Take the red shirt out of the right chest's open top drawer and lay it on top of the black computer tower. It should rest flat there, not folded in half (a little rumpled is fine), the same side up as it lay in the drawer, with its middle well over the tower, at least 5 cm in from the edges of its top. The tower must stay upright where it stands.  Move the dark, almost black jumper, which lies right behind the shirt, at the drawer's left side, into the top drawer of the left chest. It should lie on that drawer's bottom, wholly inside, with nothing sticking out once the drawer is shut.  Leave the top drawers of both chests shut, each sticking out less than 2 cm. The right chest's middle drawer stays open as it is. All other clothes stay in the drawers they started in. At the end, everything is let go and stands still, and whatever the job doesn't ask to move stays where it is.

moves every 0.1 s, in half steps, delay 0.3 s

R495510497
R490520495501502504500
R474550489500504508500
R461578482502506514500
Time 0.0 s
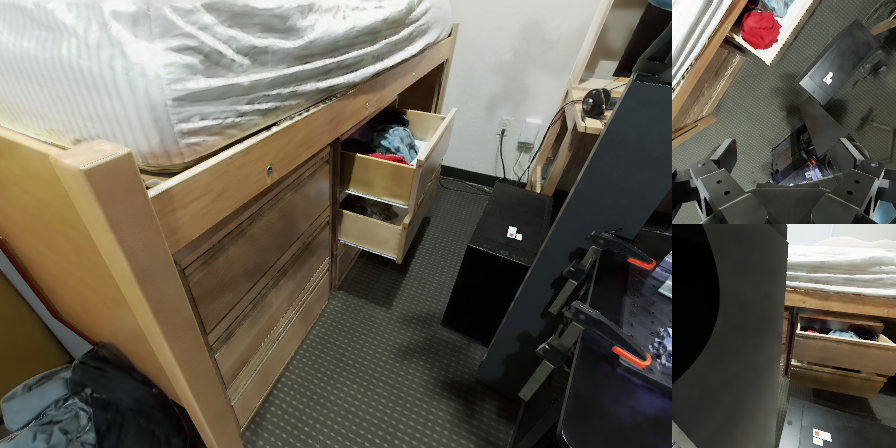C536 R595429464499600501598501517085

R439620472503510522500
R424652464504512526500
R409680456505514532494
R399696451504514534494
R396706448505516536492
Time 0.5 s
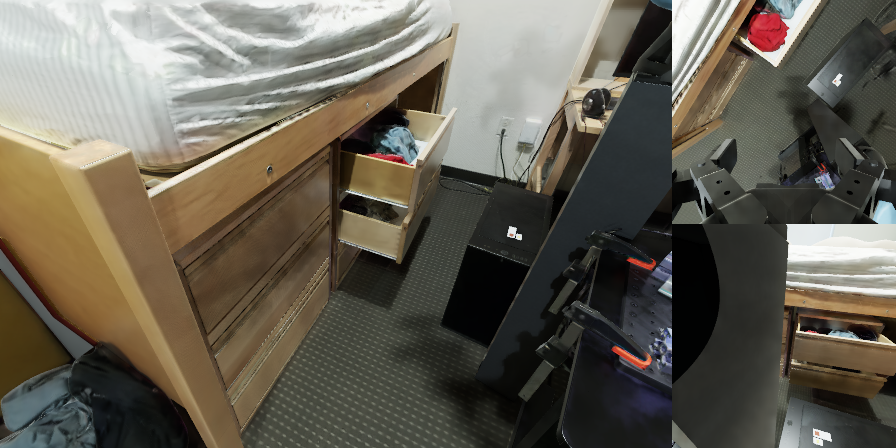C536 R589439463492600503599508514085

R394712447505516538490
R393714445505516538494
R395716444505516538500
R397710443505516536495
R402704444505514536500
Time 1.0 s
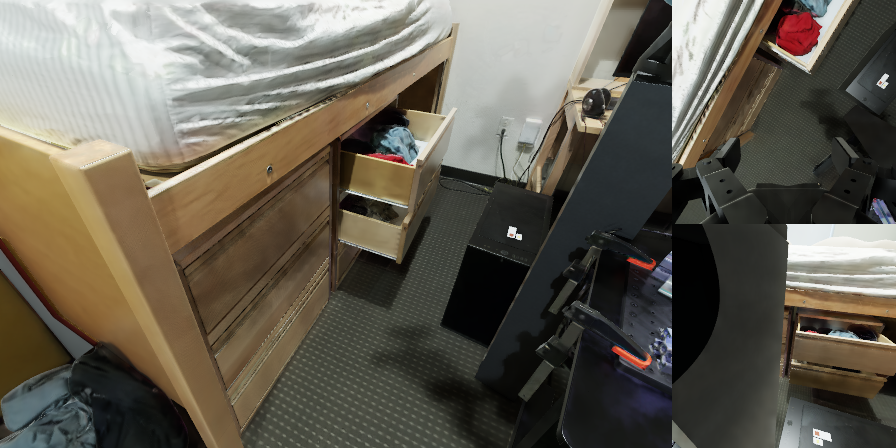C536 R573469457474596507596526507078

R408692444504514534500
R415682446504514532500
R420672449503512530500
R424666450502512529500
R425664452502512529500
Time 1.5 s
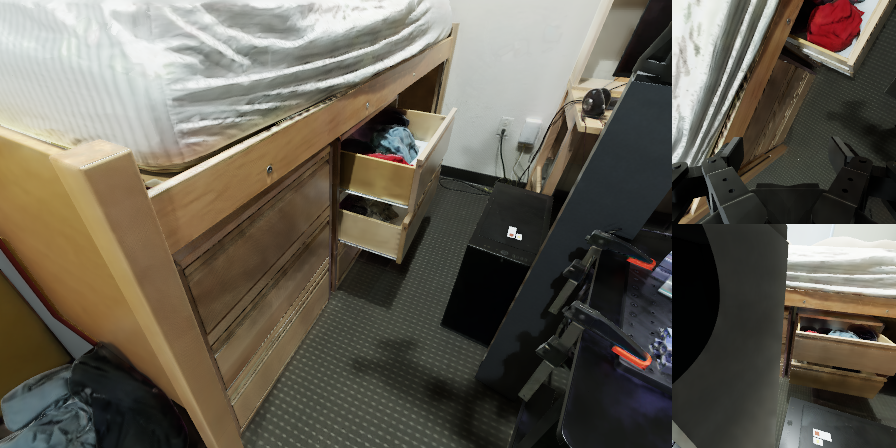C536 R557499450457589514590543500073

R425662454502512529500
R423672452502512529494
R418682452503514530494
R413694447505514532492
R407702447506516534490
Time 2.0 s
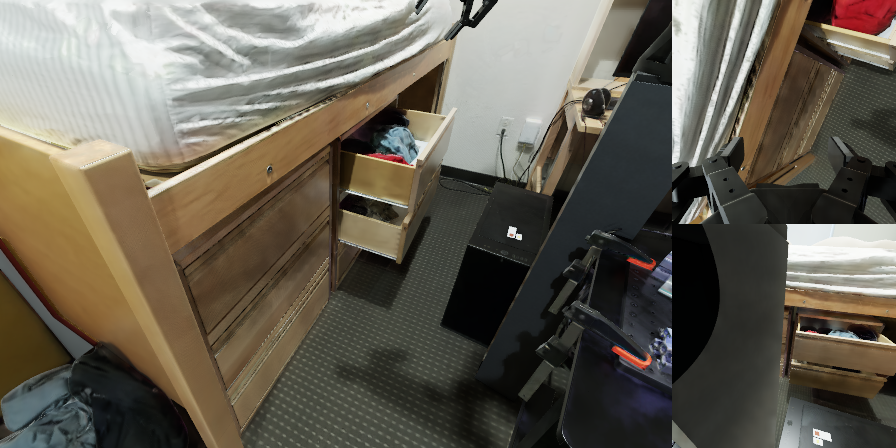C536 R545521445446582518583556496073

R404710446507516536493
R403714444505516538500
R403716444505516538495
R403718444505516538500
R400714447505516538500
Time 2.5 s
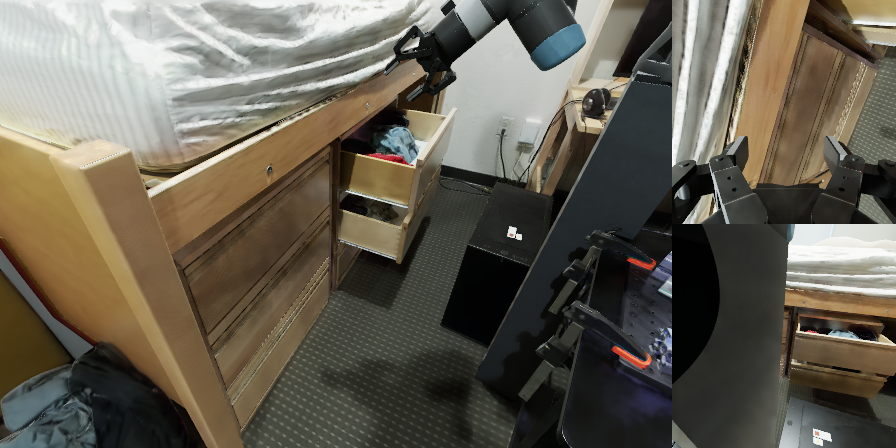C536 R530549438434571525572569492065

R399710449506516540500
R392694460506514542495
R388678467507514544500
R387650480507512544495
R386626489509510543490
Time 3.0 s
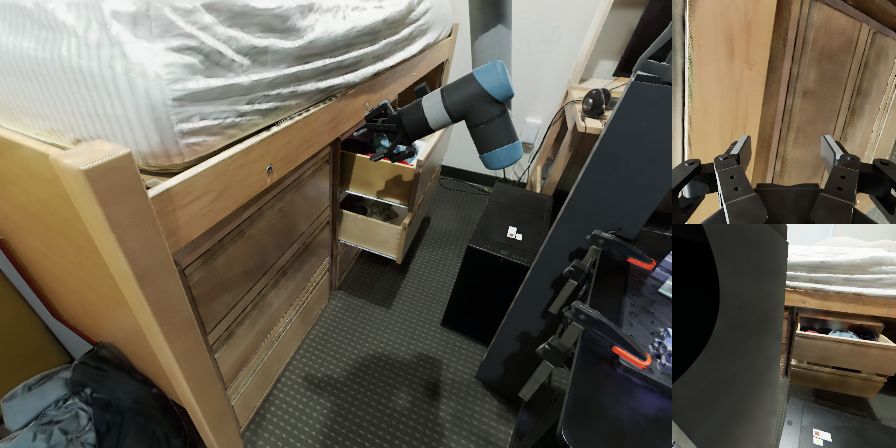C536 R514581431424555533555583489061

R385602499509508543500
R383584508511506543500
R380568518511506545500
R375558523511504545504
R383544527511504543505
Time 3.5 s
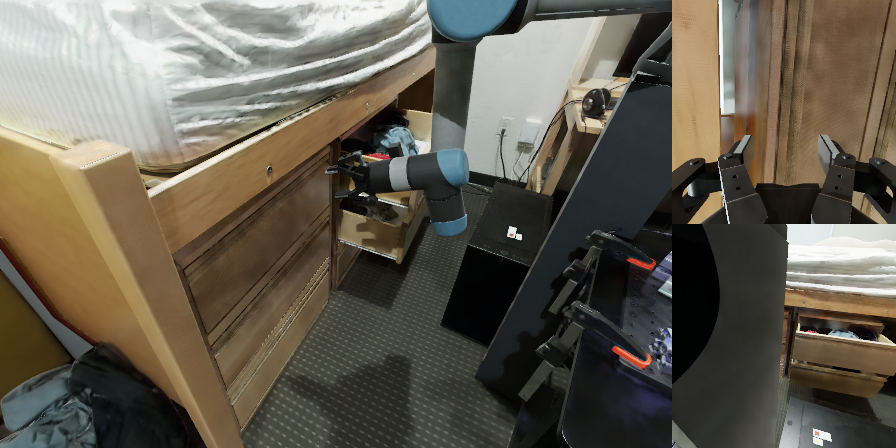C536 R496603429415535540534594491055

R391534527510502539505
R417524523509502531505
R438518517507500523500
R462512512504500513500
R479510506502500508500
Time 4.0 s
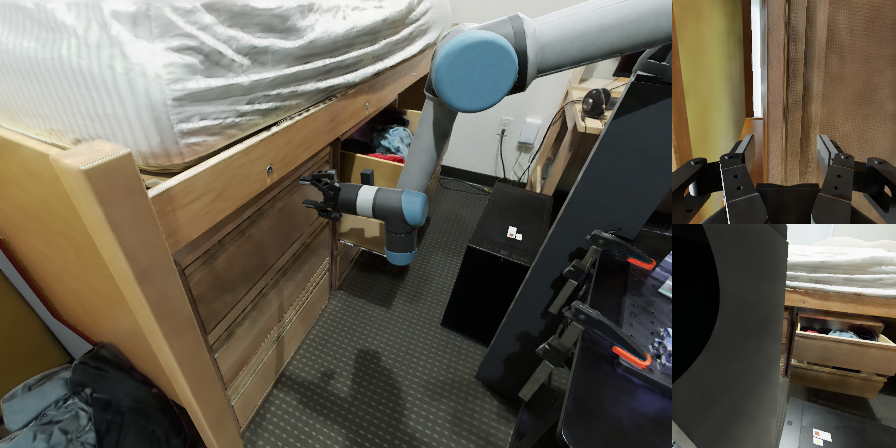C536 R477611433411512543511599496056

R491508505
R499508502
R501508502
R502508501
R502506499
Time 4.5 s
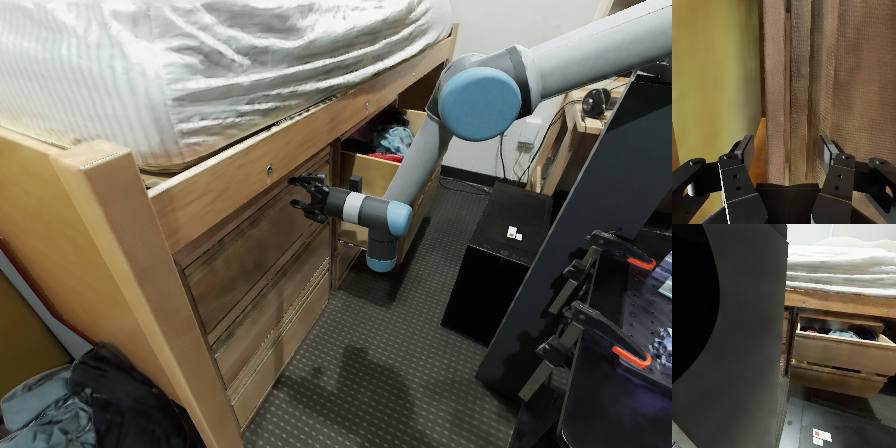C536 R471612434410503544503600498056

R502506499
hold
hold
hold
hold
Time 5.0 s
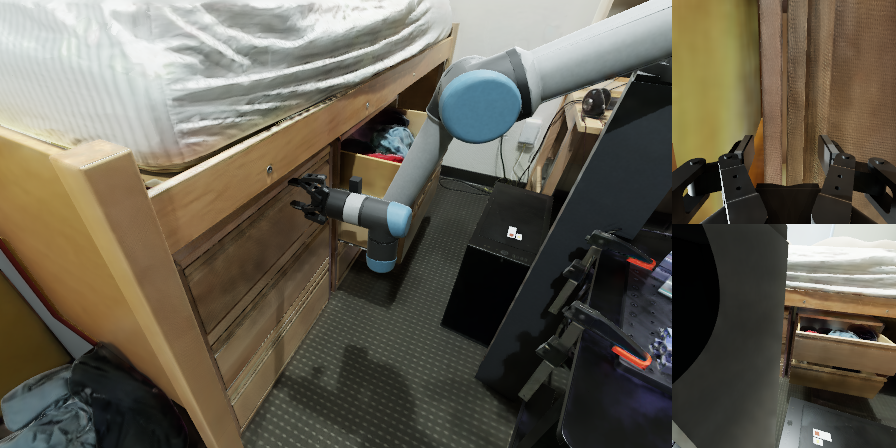C536 R471613434410504544503600498056

hold
R489498505
R480496510
R467498516
R460498520
R460498520
R462500520
R469496516
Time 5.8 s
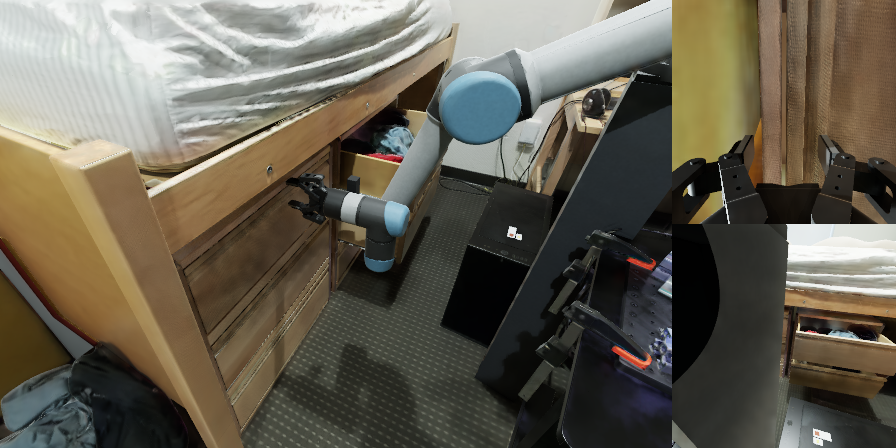C536 R469613435410504544503600498056

R476494511
R483492507
R489490505
R493486504
R495482504
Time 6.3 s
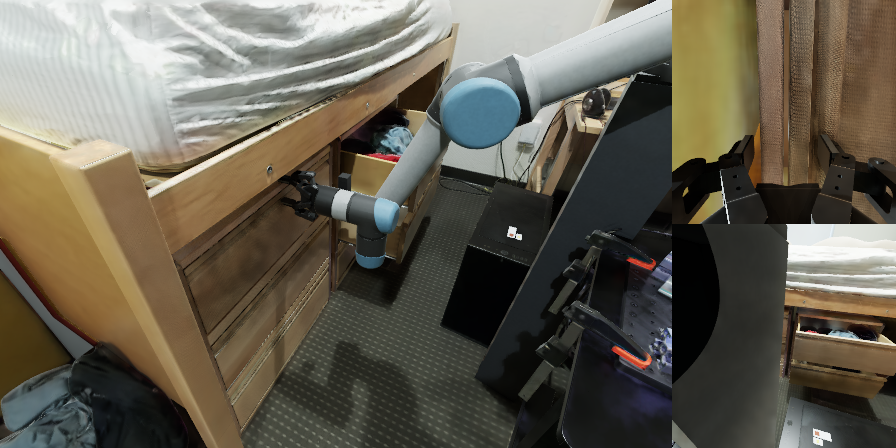C536 R463612438410504544503600498056

R495476504
R495470504
R496468501
R498468501
R504472499
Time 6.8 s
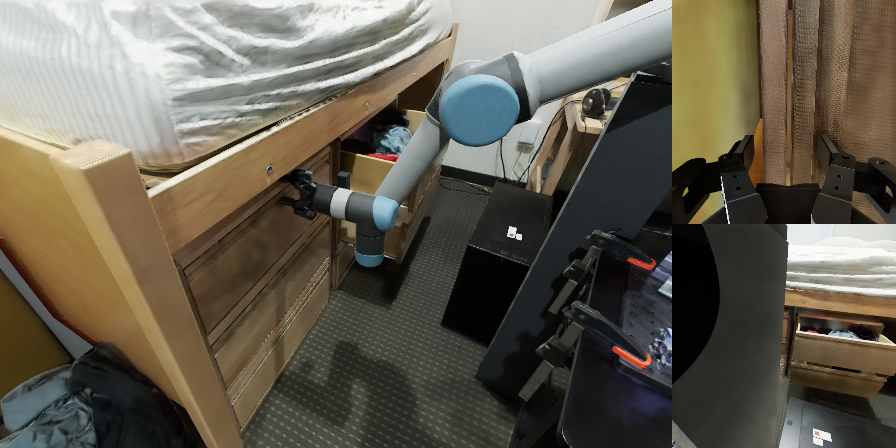C536 R463611438410504544504600498056

R507472496
R520472490
R531472484
R553472474
R571472466502502506500
